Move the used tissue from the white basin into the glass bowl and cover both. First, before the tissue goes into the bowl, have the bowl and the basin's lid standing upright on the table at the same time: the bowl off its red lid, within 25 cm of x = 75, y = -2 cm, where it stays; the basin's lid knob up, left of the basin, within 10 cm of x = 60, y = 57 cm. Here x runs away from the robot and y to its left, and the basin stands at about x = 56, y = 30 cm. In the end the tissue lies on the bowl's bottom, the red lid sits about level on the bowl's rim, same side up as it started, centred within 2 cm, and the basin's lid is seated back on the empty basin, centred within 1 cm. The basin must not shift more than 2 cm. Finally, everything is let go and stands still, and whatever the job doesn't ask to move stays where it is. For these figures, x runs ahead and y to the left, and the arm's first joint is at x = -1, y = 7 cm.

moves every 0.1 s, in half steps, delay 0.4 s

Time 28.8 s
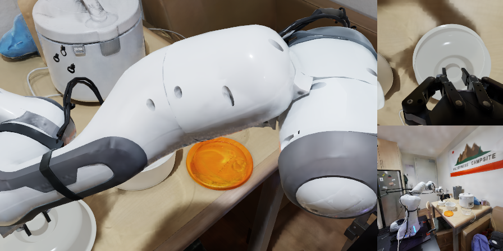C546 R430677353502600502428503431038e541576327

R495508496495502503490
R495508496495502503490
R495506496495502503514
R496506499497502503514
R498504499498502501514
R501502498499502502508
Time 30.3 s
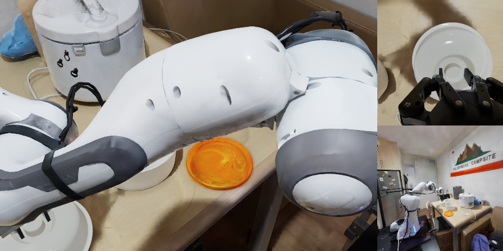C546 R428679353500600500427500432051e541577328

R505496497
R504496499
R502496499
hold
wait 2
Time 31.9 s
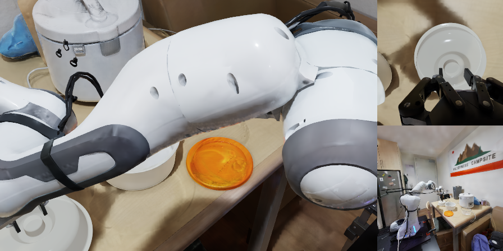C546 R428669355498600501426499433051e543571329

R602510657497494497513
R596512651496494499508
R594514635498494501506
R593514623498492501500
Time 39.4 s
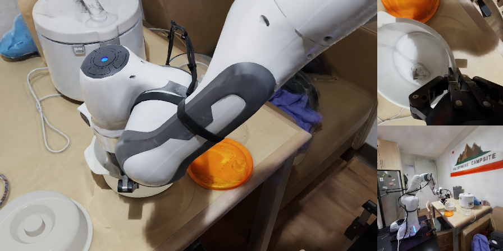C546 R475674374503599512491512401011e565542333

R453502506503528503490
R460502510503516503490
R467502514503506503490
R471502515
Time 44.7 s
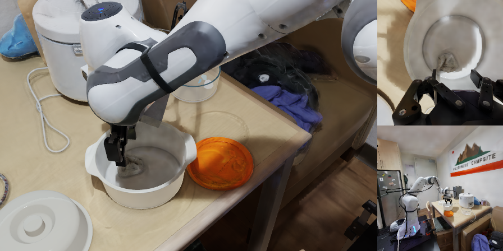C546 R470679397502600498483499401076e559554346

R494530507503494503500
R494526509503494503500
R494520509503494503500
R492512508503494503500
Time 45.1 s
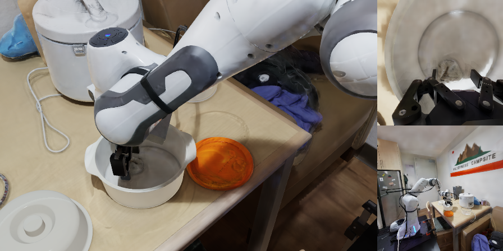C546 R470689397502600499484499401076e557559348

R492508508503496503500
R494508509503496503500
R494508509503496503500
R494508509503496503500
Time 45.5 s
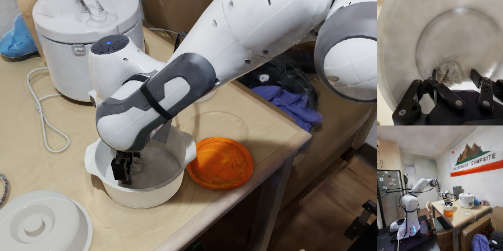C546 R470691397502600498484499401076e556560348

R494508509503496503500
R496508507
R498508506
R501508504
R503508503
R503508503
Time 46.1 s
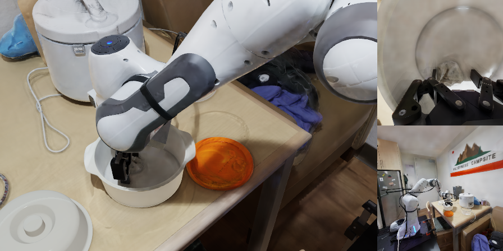C546 R469691397500600499485499401076e556561348

R503508503
R503508503
R503508503
R503508503
R503508503
R503506503
R503502503
R503500503500500500482
R503498503500500500482
R506500502500500500474
R510506501501500498485
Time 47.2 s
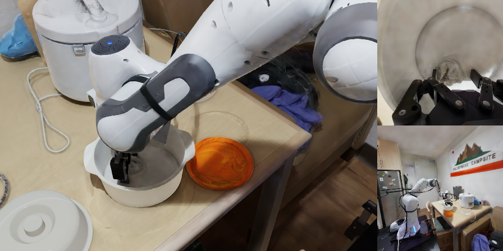C546 R469691397500600500486500401076e556561348

R512508501499500498490
R512508501499500498490
R512508501499500498490
R512508501
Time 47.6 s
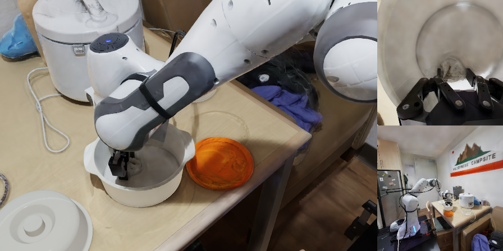C546 R468690398499600500486500401058e556560348

R512508501
R512508501
R512508501
R512480501
R512452501
R514400502
R513350499
R531324525499492498490
R548318552499486498490
R574366593499476496490
R593418623497470495490
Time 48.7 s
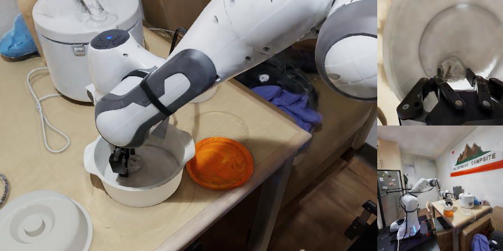C546 R467682400499600500487500401058e559557348

R599460639497466495490
R598484643497464497490
R588488642497464497490
R577488641497462497490
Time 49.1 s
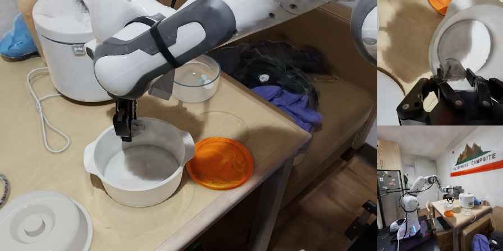C546 R476665416499600501498501400058e566551351

R569486641497462497490
R565484642496462499490
R560490639496466499490
R557496634496472499490
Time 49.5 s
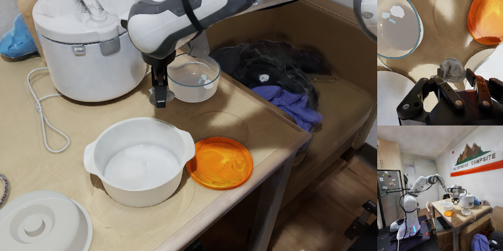C546 R490665437500600501514501401058e570553359

R541500609496482499490
R525504584496488501490
R504496547496494501490
R489488518
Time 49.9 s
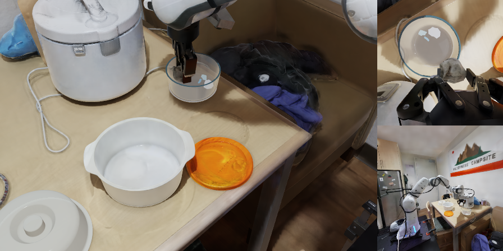C546 R504667462500600501532501405058e574562370

R480480499
R480474488
R483472487
R489472487
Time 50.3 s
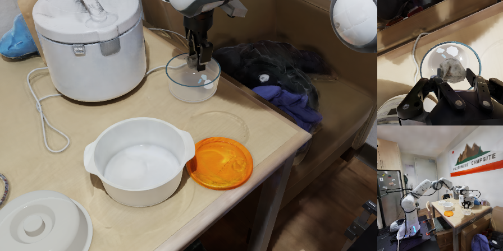C546 R509670471500600501535501406058e575569375

R491476489
R496484491
R498492493
R502496494
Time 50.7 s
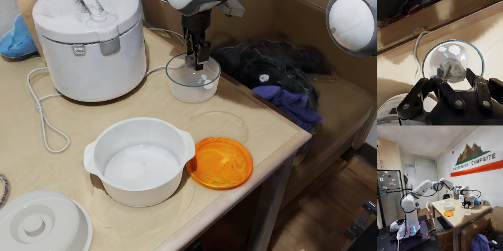C546 R507669471500600500535500406058e574570376

R502498494
R503498497
R503498497
R503498497
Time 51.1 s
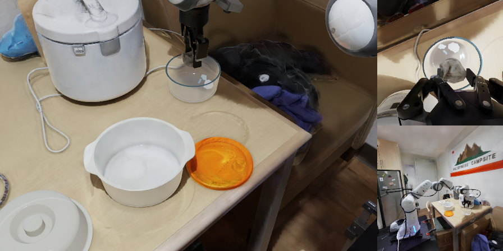C546 R506667471500600500536500407058e574570376

R503498497
R503500497
R503500497
R503502497
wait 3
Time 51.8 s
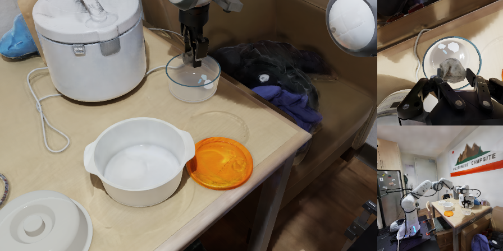C546 R506667470500600499536499407058e574570376

hold
hold
hold
R499522504
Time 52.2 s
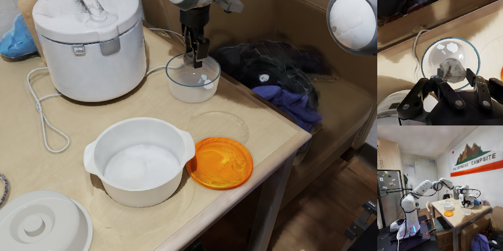C546 R507667470500600499535499406058e574570376

R498544506
R498564508
R495578509
R495584511
R492586512
R492574512
R490560514
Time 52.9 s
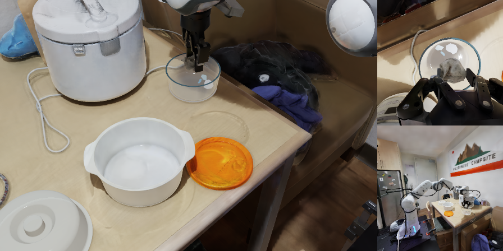C546 R507672469501600499535498406058e574571376

R490548514
R489540516
R489528516
R489522516
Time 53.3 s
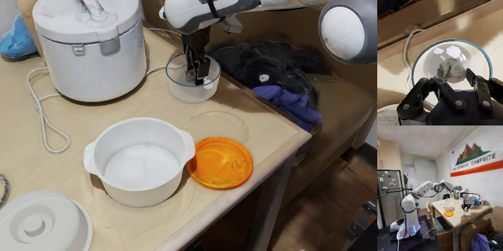C546 R508683469501600498535498406058e573575377

R489514518
R487512517
R487512517504500501514
R488512515504500501509
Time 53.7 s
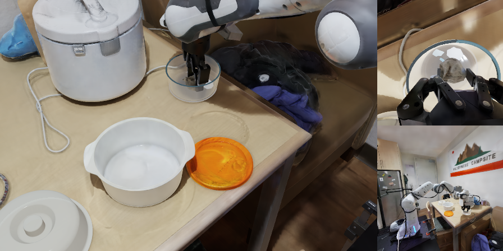C546 R508686469501600498535498406058e572577378

R489512516504500501509
R492508512
R495504509
R498500506
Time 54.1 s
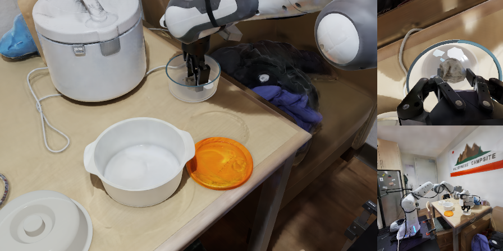C546 R507687469501600499535499406066e572578378

hold
hold
R503498497
R505498497
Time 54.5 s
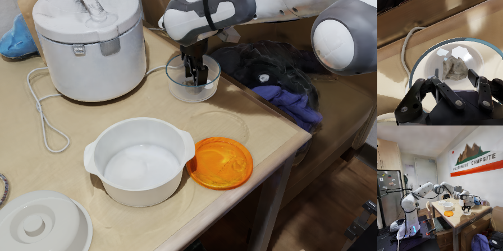C546 R506688471500600500535500406067e572580379

R505498497
R505498497
R505498497
R503498497
R503498497
R504498495
R504498495
R502498494
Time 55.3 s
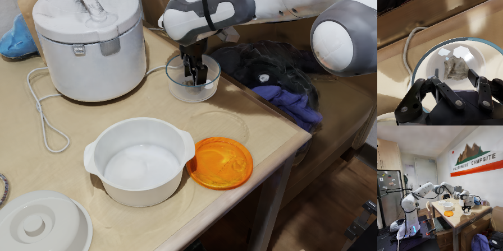C546 R506688471500600500535500406067e572580379

R502498494
R502498494
R503498497
R503498497
R502496499
R501496498
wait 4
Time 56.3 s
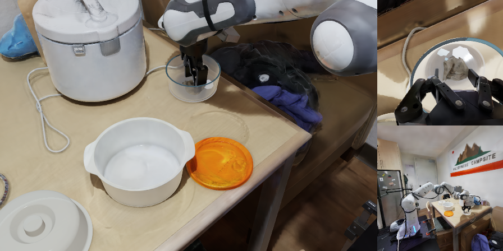C546 R506688471501600500535500406067e572580378

hold
R500474500
R500446500
R502404494
R503370488
R512382449494502513500
R514418442493502517500
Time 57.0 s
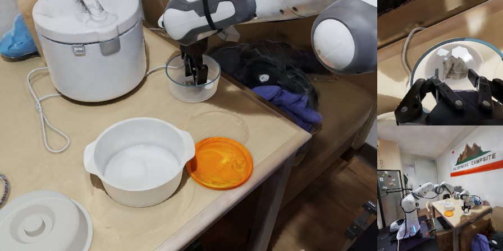C546 R506686471501600500535500406067e572578378

R526446399487506532500
R534474366486508544507
R545490336483508553507
R559494315485508556510
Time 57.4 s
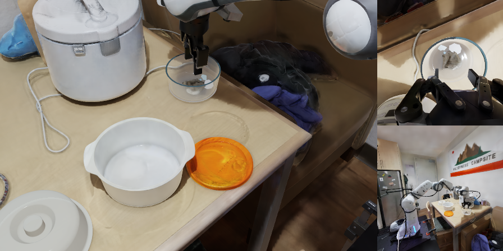C546 R507669468498600500534500406067e576567375

R575508293483506553500
R588524277482506551513
R592532276483508547508
R578526299488510551507
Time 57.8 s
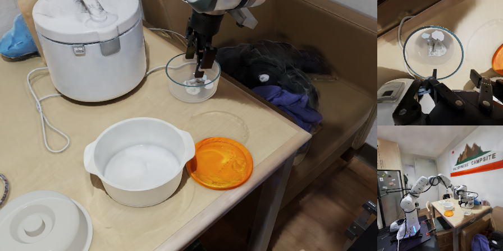C546 R506662453473596494529503404074e586550368

R560512328492514554500
R520520375499512541500
R487536409503508528500
R447552452506504516500
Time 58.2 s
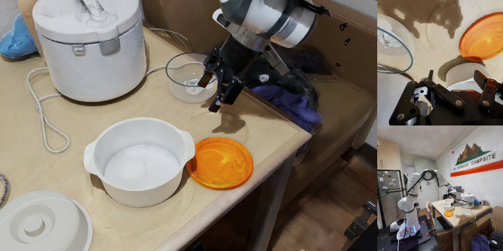C546 R515667420447583483525496403087e599537359

R418564482508502510500
R412564505509502506500
R414562518507502506500
R433544532507504506500
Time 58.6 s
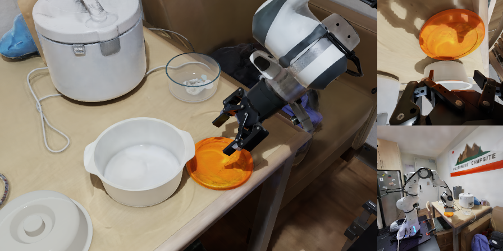C546 R516674397433572483521496402086e602535357

R452526539507506506500
R468510543507506506500
R474500543507506506500
R476496541507504506500
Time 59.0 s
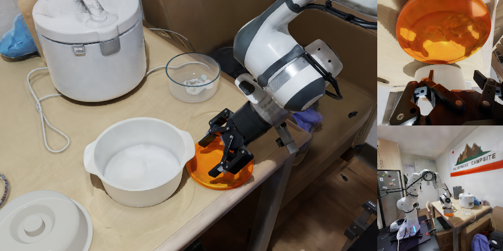C546 R509681393433572482523497403086e599539362

R479496540507504506500
R481498532505504504500
R488502520
R494504509
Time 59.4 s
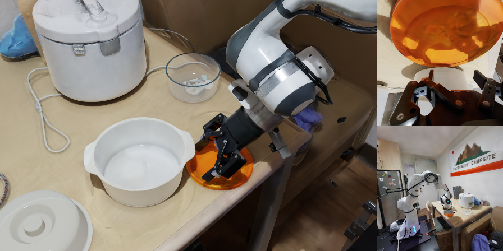C546 R507683395432572483522497402086e598542365

R498504501
hold
hold
R501496496
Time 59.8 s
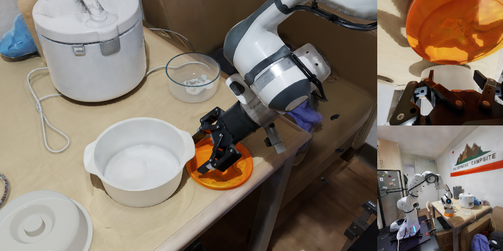C546 R505683399431571486520500402086e598543367

R501496498
R501496498
R501496498
R502496499
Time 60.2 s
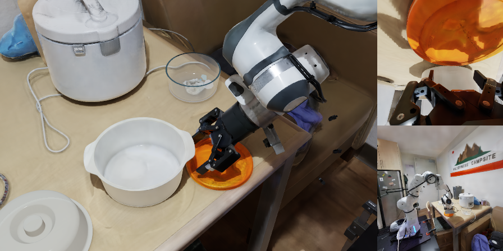C546 R504683399431571486520500402086e597544367

R502496499
R502496499
R497502497
R489510495
R483516495
R478522496
R476528498
R473532499
R475536501
R475538501
R481532503
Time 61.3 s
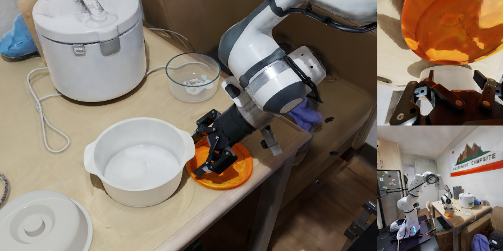C546 R502684397432572486520500402086e596544367

R486524505
R492518506
R496514507
R496512507
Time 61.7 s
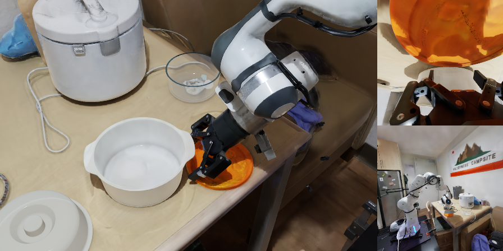C546 R499687396432572486520500402086e594547369

R496512505
R496512505
R499510504
R499508504
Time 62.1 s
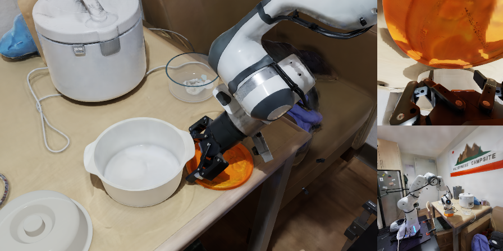C546 R499688397431571486520500402086e594548371

R501504502
hold
hold
R501496498
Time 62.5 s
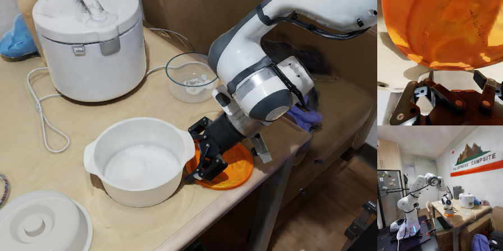C546 R498689397431571486520500402086e593549372

R501496498
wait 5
R512496495500490500500
R524494488500478500500
R532494482500468500500
R540492474496462501500
R546492467495456496500
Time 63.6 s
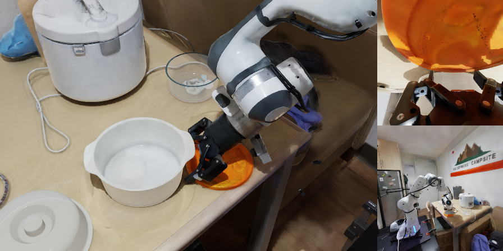C546 R498690398431571486520500402086e594550372

R548494461495450495500
R551496464502450484500
R553498467509452475500
R551500474515460467500
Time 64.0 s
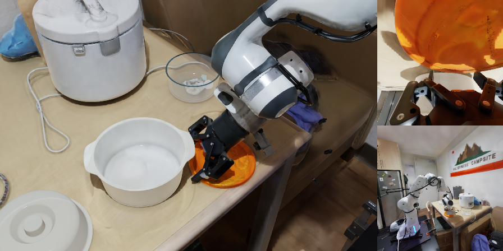C546 R503690397435571473540502409086e594549371

R550500483521464460500
R553502490526472457500
R554502498531478457500
R555504505532484459500
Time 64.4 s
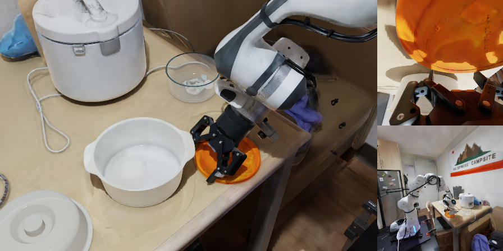C546 R508690395447577465558503419086e593547368

R556506507531488461500
R553506510523492469500
R551506512515496477500
R552506516508498486500
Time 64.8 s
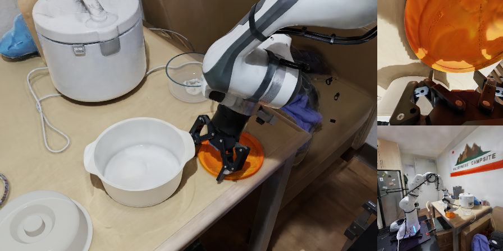C546 R513690396468590471569502428086e587543361

R552508521503500490500
R552508522502500492500
R551508520500498494500
R547506519
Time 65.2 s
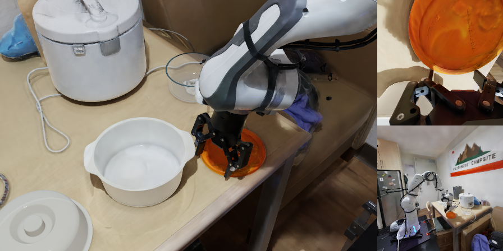C546 R518690399479596480572501431086e584540356

R547508519499498496500
R546508521
R546508521497498497500
R546508521497498497500
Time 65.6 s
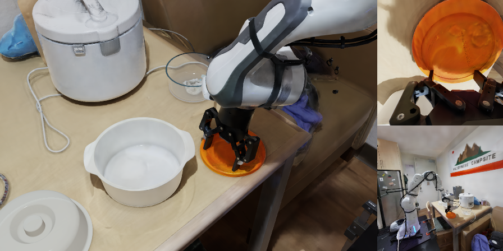C546 R522690404481597483571501430086e585540356

R546508523495500496500
R546510523
R544510522495498496500
R541510524494500498500
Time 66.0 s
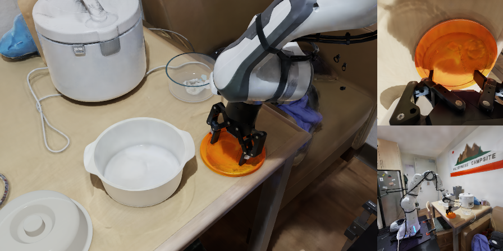C546 R527690408481597484570502428086e587540357

R539512523494500498500
R537512523494500498500
R537514523492500498500
R537514523492500498500
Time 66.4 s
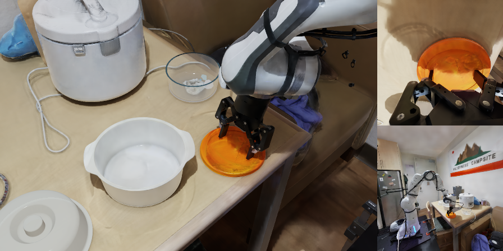C546 R532690413481597485568502427086e589540358

R537516523492502498500
R537518523494502498500
R537520523494502498500
R535522522492500498500
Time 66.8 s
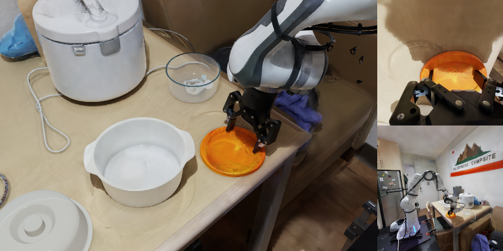C546 R536689418480597486566502425086e590540360

R535522524492500498500
R527522516492498498500
R519522507492498498500
R513496497484506500500
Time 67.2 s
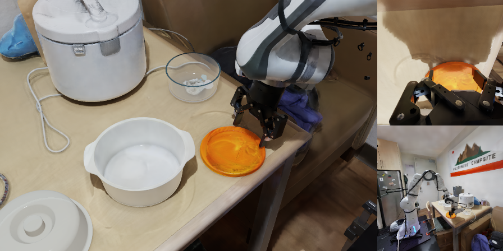C546 R541689422480597487563503423086e592540361

R510470492475514501500
R525448501462530504500
R539432509453544506500
R557440518445554506494
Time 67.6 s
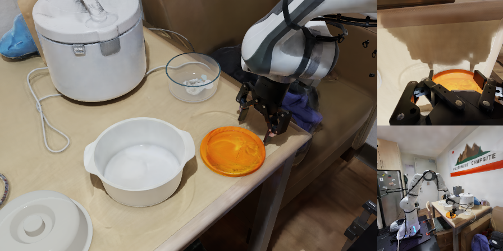C546 R543689425479597485561501421086e594541362

R568456523440560506494
R578476527438562506491
R579494530438562506500
R580508534436562507492
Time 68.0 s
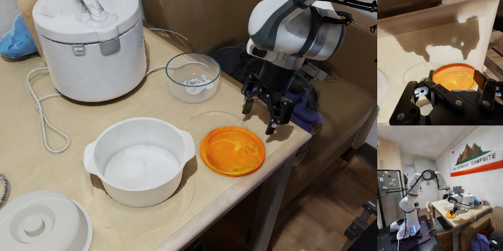C546 R546680426473592472548488413085e597540363

R577514536434560507495
R577516538434560507492
R578514540434560507500
R578512542434560507485
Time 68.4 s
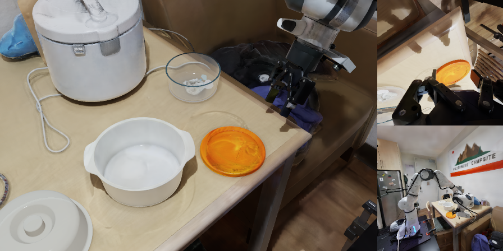C546 R558673431458581459520465409076e604542368

R580510543433560509488
R576512540433560509491
R575516537433560509500
R564530532433560509500
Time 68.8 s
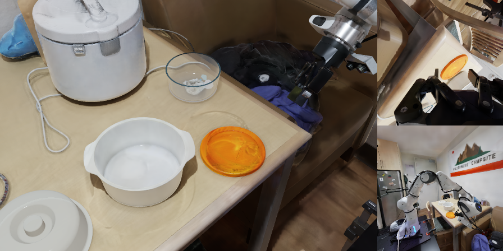C546 R571672437438564454493437423060e613551377

R553542525433560509500
R535566516433558509500
R523584508435554509500
R508588500445544510500
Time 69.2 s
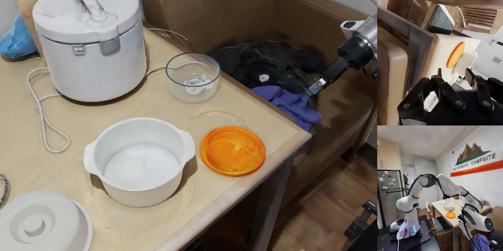C546 R581671443424550459477420445056e620558382

R500584494454534508500
R498562493467520506500
R498540493479510502500
R501522496485506502500
